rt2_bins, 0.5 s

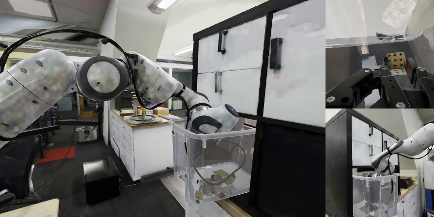R 722 125 135, -7 59 -81, -97 14 18, 30. Camera 234 -457 504, 48 87 -15, 88 -48 1

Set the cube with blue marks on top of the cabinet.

0 137 125 146 116 94 130 255
